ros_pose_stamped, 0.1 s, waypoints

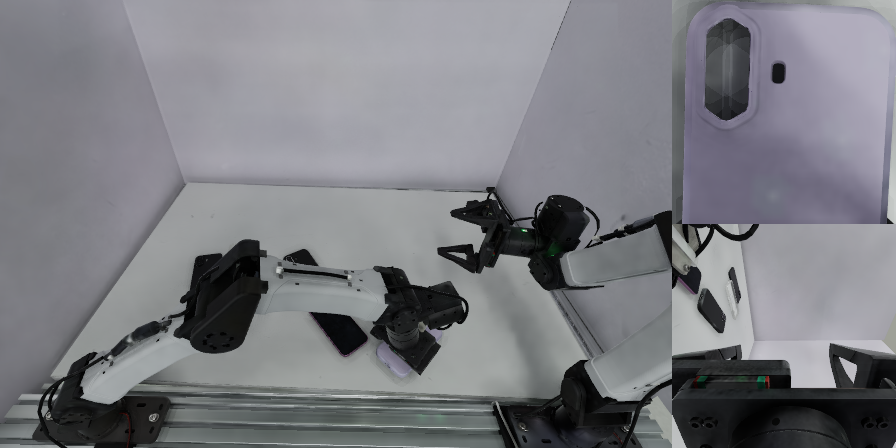R 280 -219 225, 16 99 0, 2 0 100, 98. L 150 -139 22, 24 -22 -95, -69 -72 -1, 76. Camera -198 11 652, 76 0 -65, 1 -100 2
right_pose: {position: {x: 0.2797, y: -0.2192, z: 0.2246}, orientation: {x: 0.061, y: 0.706, z: 0.704, w: 0.050}}
right_gripper: {position: 0.0984}
left_pose: {position: {x: 0.1505, y: -0.1392, z: 0.0218}, orientation: {x: 0.915, y: -0.369, z: 0.155, w: 0.058}}
left_gripper: {position: 0.0756}

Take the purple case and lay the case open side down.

right_pose: {position: {x: 0.2802, y: -0.2191, z: 0.2249}, orientation: {x: 0.060, y: 0.710, z: 0.700, w: 0.049}}
right_gripper: {position: 0.0985}
left_pose: {position: {x: 0.1504, y: -0.1386, z: 0.0156}, orientation: {x: 0.915, y: -0.368, z: 0.157, w: 0.059}}
left_gripper: {position: 0.0986}
